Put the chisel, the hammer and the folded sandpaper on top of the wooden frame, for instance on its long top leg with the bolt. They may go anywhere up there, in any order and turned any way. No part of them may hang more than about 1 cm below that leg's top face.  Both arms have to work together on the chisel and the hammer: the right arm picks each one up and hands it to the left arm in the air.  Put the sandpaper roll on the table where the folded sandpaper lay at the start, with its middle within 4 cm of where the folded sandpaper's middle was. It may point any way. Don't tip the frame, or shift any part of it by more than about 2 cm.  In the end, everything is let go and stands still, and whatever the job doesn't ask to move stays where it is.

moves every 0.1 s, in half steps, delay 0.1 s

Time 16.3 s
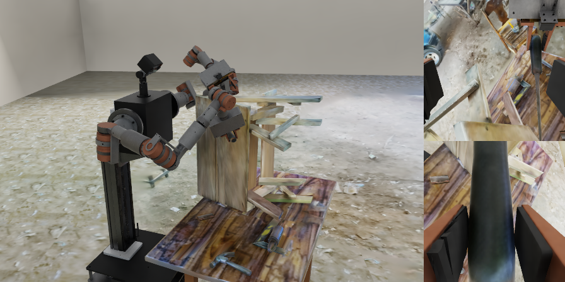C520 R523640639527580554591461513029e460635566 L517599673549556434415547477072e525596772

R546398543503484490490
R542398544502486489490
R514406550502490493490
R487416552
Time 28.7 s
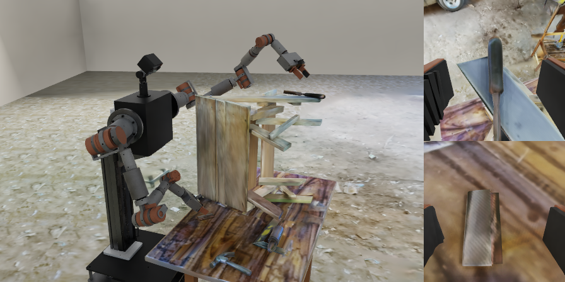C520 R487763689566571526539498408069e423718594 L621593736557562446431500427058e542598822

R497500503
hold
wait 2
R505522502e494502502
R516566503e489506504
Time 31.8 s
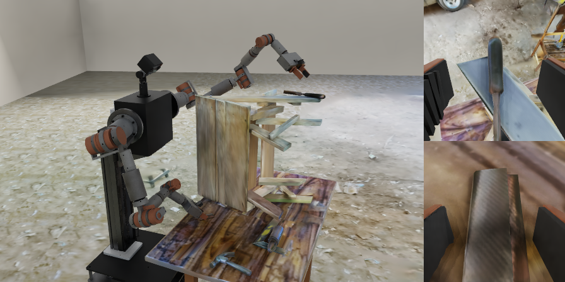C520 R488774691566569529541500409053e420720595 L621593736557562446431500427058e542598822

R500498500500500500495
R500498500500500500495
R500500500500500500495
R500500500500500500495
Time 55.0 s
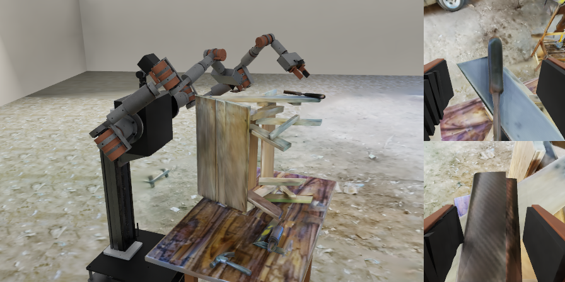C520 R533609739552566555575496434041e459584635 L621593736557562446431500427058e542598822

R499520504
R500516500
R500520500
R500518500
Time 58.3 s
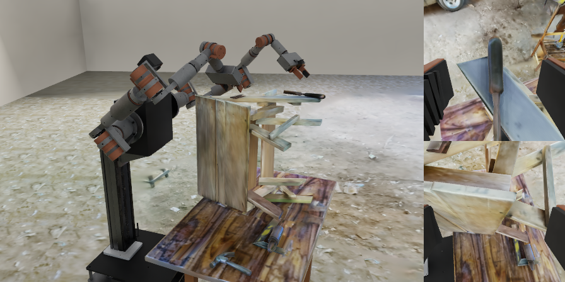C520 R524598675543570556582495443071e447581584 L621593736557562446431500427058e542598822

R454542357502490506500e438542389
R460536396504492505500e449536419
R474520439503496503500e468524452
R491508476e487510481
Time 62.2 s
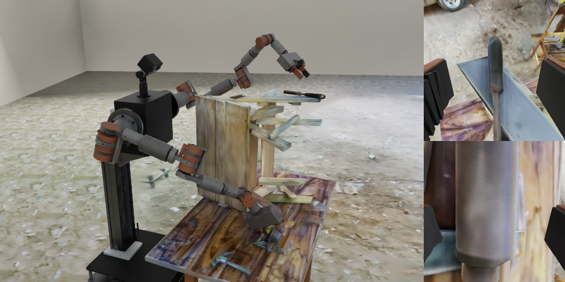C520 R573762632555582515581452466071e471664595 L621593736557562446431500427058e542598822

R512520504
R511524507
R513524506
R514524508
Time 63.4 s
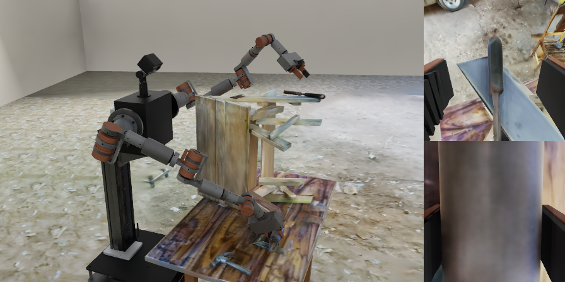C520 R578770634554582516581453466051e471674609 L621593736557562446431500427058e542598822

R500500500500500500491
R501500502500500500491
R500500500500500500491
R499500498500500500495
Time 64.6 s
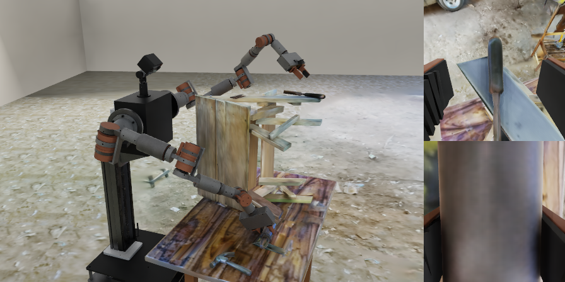C520 R565759627554583516582453466045e469656584 L621593736557562446431500427058e542598822

R440434452
R466460472
R494486489
hold
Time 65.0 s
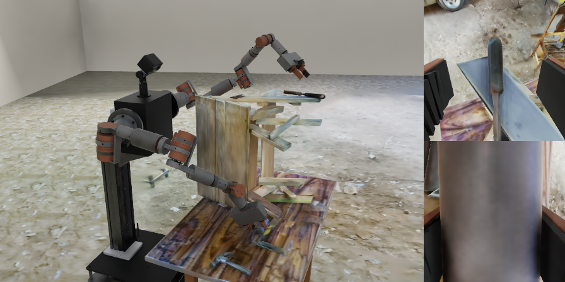C520 R556749619555582515581452466045e465642573 L621593736557562446431500427058e542598822

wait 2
R487508524499492503500e504504505
R454524589497470503500e511510519
R405540667496442506500e519520536
R356546719496422506500e524528549
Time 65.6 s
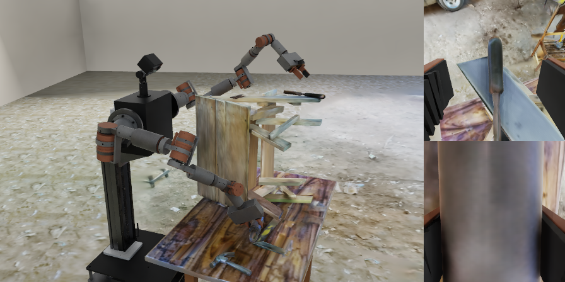C520 R549752632550584522586453481045e467643576 L621593736557562446431500427058e542598822

R318540735499412504500e527532556
R295528724503410503500e524532559
R297512689506420500500e521530556
R328500642508436499500e515524546
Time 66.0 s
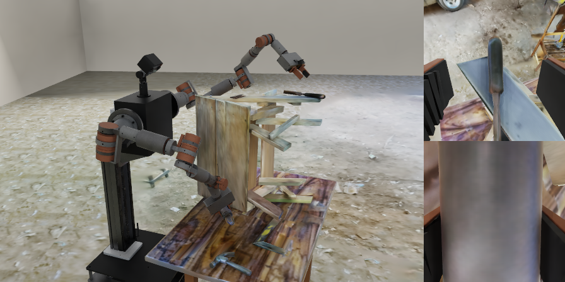C520 R511759679526585547581455537045e471649587 L621593736557562446431500427058e542598822

R392496582506460500500e508516529
R458498530502486499500e502506512
R493500505
hold
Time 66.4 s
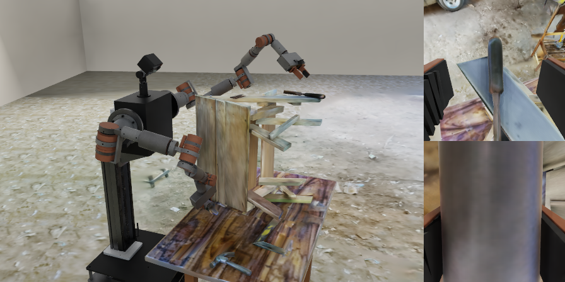C520 R492759694514583554570453554045e473652592 L621593736557562446431500427058e542598822

hold
hold
R500512500
R500524500
R499530498
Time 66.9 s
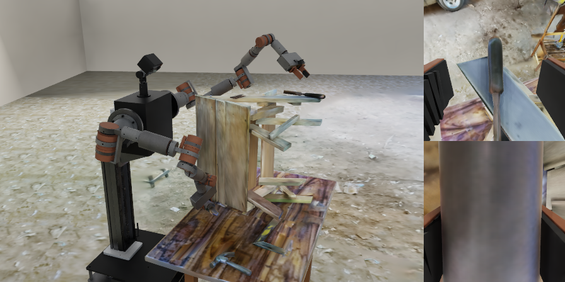C520 R492760694514583554570453554045e473654592 L621593736557562446431500427058e542598822

R498530501501498502500
R498530501
R499518498
R499516498
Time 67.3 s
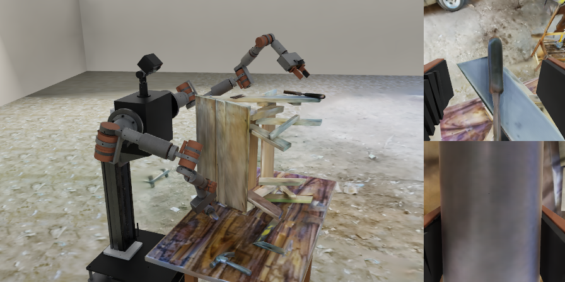C520 R492766694512583555570454555045e472659593 L621593736557562446431500427058e542598822

R500520500
R498518501
R498514501
R500508500500500500521
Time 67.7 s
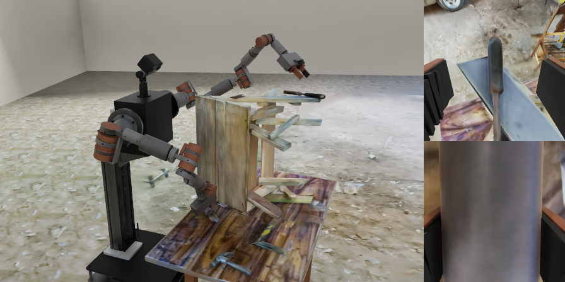C520 R492769694513583555570453555045e471662593 L621593736557562446431500427058e542598822

R500502500500500500521
R500500500500500500507
hold
hold
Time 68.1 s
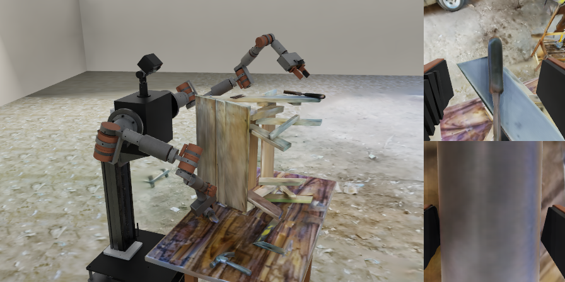C520 R492770694513583555570453555066e471662593 L621593736557562446431500427058e542598822

hold
R496484489500500500505
R494466479500500500505
R497448467
R494436460
R496426459
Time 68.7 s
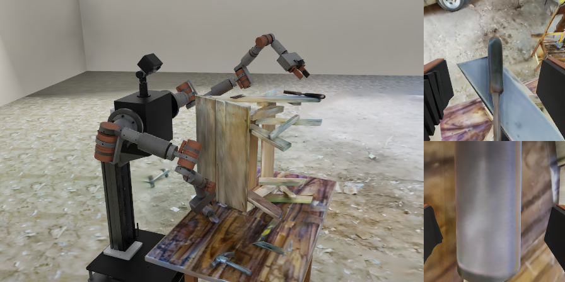C520 R491762690513582555570453554071e471655588 L621593736557562446431500427058e542598822

R496422461
R500454477
R504486492
hold
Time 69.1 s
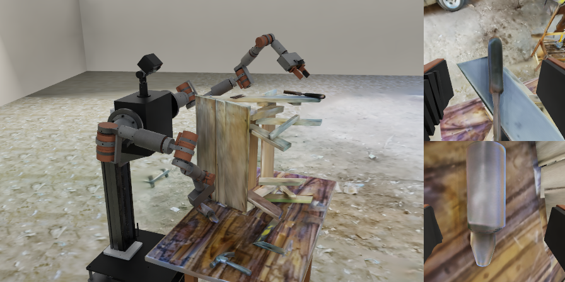C520 R490750684513582555569453554071e469645580 L621593736557562446431500427058e542598822

hold
R509504484501508504500e493502488
R532512437501530515500e475510456
R556524375501558527500e449516419
R570534319505580537500e424518391
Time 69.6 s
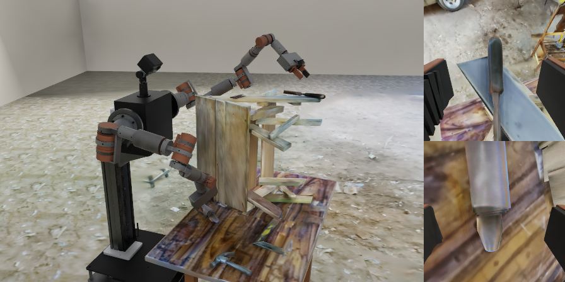C520 R494751675515583554581458542071e465646574 L621593736557562446431500427058e542598822

R564538274508594540500e401516381
R546536247510600539500e382510381
R520530241511596536500e374504395
R500520261511586530500e382498415
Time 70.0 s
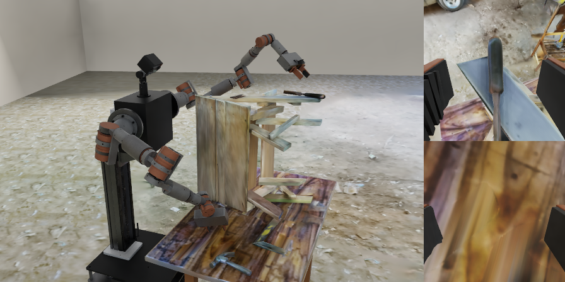C520 R505759627525586545596485477071e445649552 L621593736557562446431500427058e542598822

R487512307510568522500e403494440
R488504379507542512500e438494465
R493502451501516504500e476496487
R499500492
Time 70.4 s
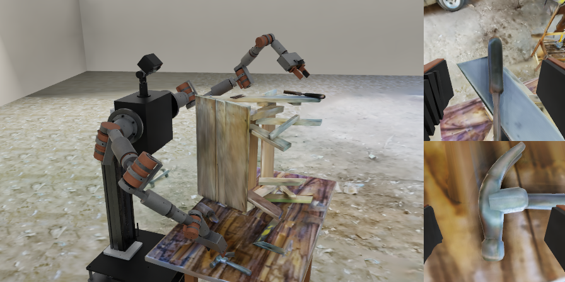C520 R504761593531587539579499439071e428648540 L621593736557562446431500427058e542598822

hold
hold
hold
R498512501500500500485
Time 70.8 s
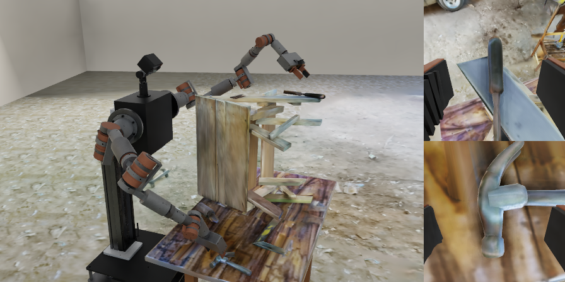C520 R503761593531587538579499438071e428648540 L621593736557562446431500427058e542598822

R499524503500500500485
R497530503501500502494
R498530501
R499528503
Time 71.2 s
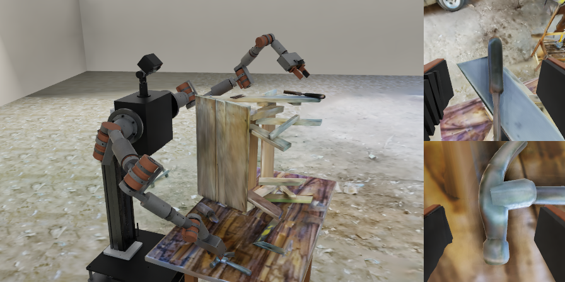C520 R503766594530587539579500439057e428651541 L621593736557562446431500427058e542598822

R499522503
R498524501500502500488
R500526500500502500488
R498526501500500500495
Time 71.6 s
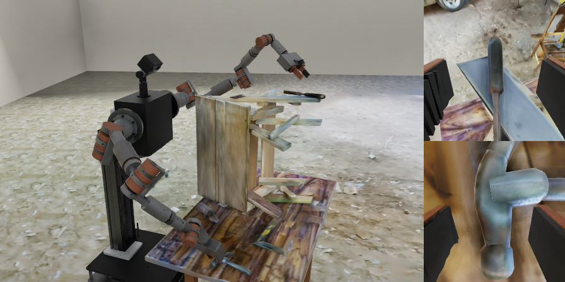C520 R503771594530587539578500438047e429655542 L621593736557562446431500427058e542598822

R499520503
R498516501
R500508500500500500460
R500502500500500500460
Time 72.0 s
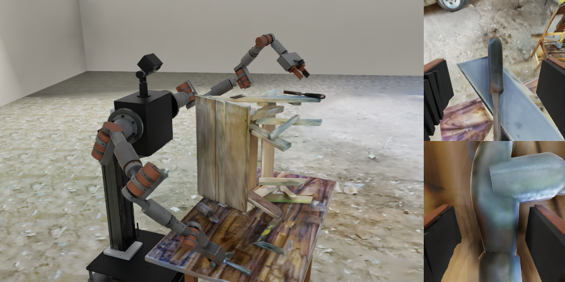C520 R503774594530587539578500438037e430657542 L621593736557562446431500427058e542598822

R500500500500500500471
R500500500500500500471
R500500500500500500471
R500488500
R501476502
R512456498
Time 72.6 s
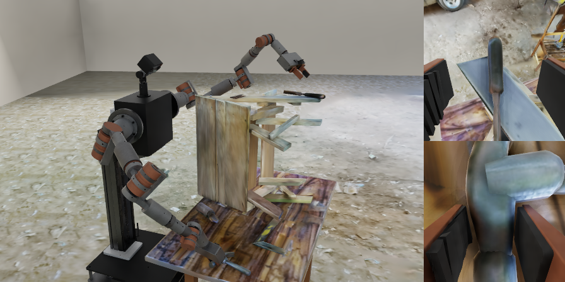C520 R502774594530587538578500438029e430657542 L621593736557562446431500427058e542598822

R527438492
R521458494
R508486499
hold
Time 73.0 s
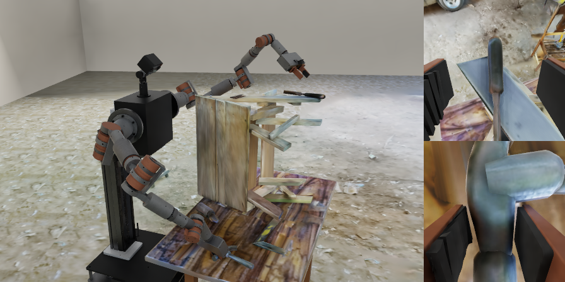C520 R505766593530587538578500438029e430651542 L621593736557562446431500427058e542598822

hold
hold
L483498483502504499500e500498494
L437492438507514495500e495490474
L374486382515526488500e488482451
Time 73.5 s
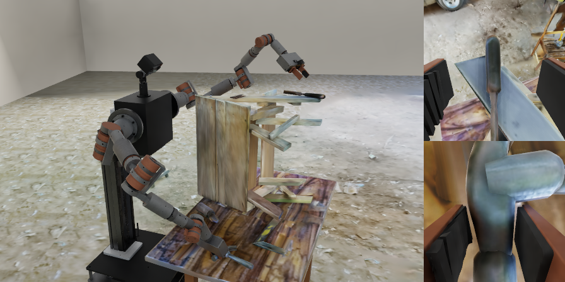C520 R505766593530587538578501438029e430651541 L618593734556562446430502429058e542597820

L313486343523534481500e480474427
L262492332527542475500e471468408
L226506340530546470500e461468399
L208520366527548464500e453472394
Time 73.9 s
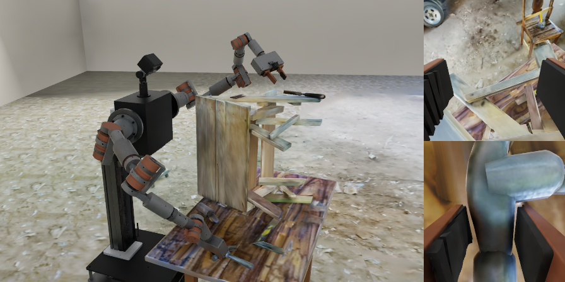C520 R505766593530587538578500438029e430651541 L575592702551564443416524452058e537592805

L208534400524548461500e445476397
L225542436520544461500e441480402
L258546467514540463500e441486413
L302544487510534469500e448490427
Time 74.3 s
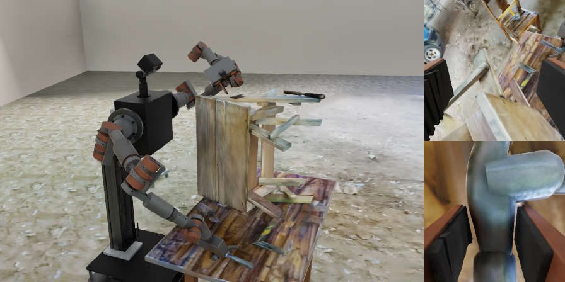C520 R505766593530587538578500438029e430651541 L517600685549561437416553486058e526587785

L355536500506526476500e457494446
L416522503503516486500e474498469
L468508501501506496500e490500489
L494502500
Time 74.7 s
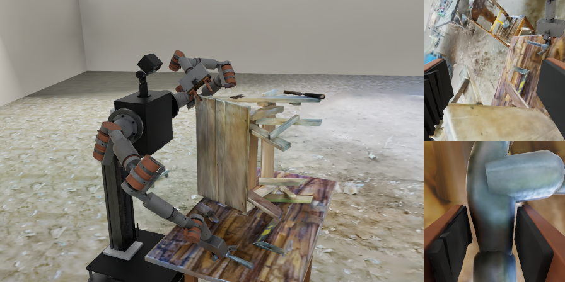C520 R505766593530587538578500438029e430651541 L491607684547556432424565502058e519586774

hold
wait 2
R500486506497492499490
R500472513496486499490
R504446522493478498490
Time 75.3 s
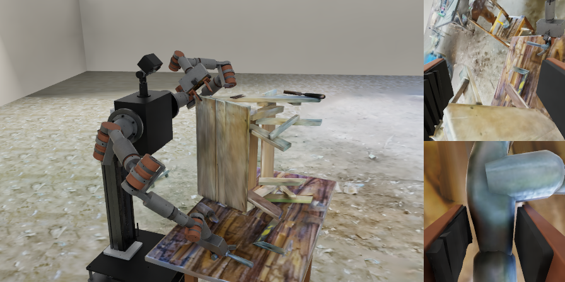C520 R505764594529588538581500441029e430649542 L491606684547556432424565501058e519586774

R504428528490470497490
R506416534488466496490
R507412536488464496490
R509412535488464496490
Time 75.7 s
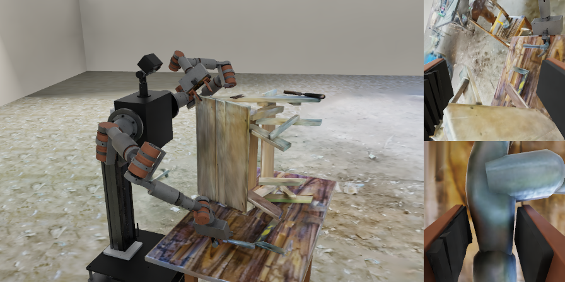C520 R505749600521590537592495460029e434639543 L491606684547556432424565501058e519586774

R507412536488464496490
R505412537488464496490
R507412538488464496490
R507412538488464496490
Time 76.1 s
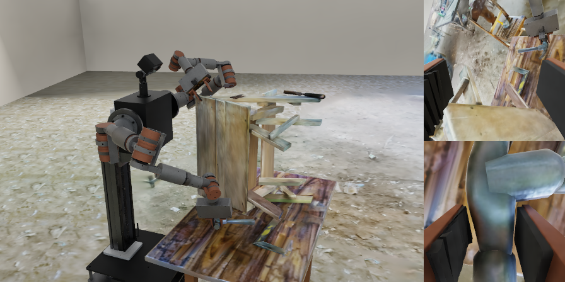C520 R505731607512593534599492487029e438628546 L491606684547556432424565501058e519586774

R507412538488464496490
R505414537489464498490
R506414538488464496490
R506414538488464496490
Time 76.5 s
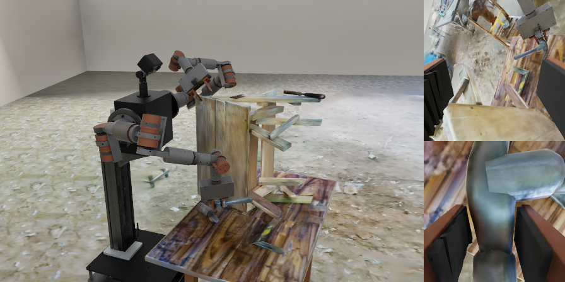C520 R505714615505596528598490516029e443618552 L491606684547556432424565501058e519586774

R506412538488464496490
R505414537488466496490
R506414538488464496490
R507414538487464498490
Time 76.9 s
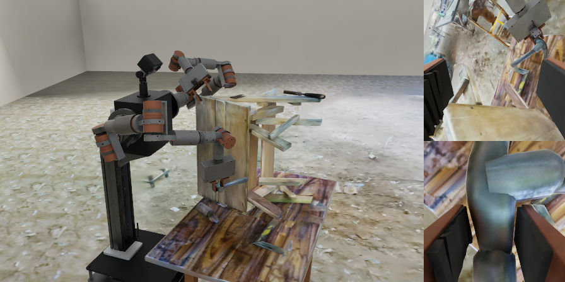C520 R506696622500598520590491543029e448608560 L491606684547556432424565501058e519586774

R506414538487464498490
R506414538490466495490
R507414538493466492490
R507414536496464489490
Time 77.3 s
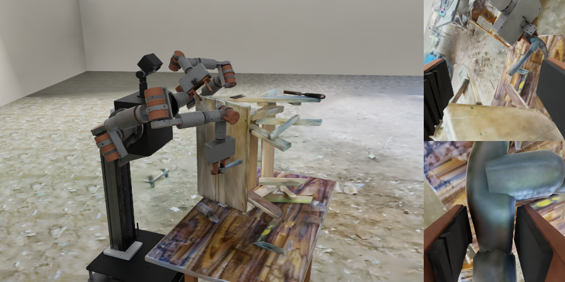C520 R507678630498599511575494566029e452599570 L491606684547556432424565501058e519586774

R507414536498464488490
R507412536497466486490
R507412538497466486490
R507412538498464488490
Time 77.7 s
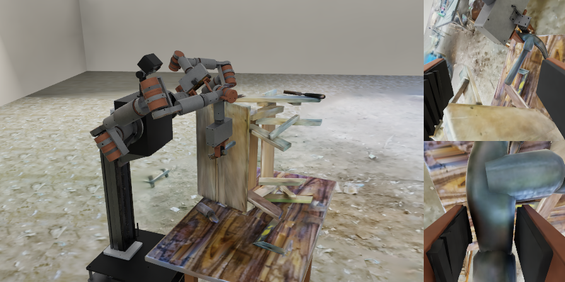C520 R509660637504599509554490584029e451591577 L491606684547556432424565501058e519586774

R509414535498464488490
R507414536498466488490
R507412536497466486490
R507414538497464486490
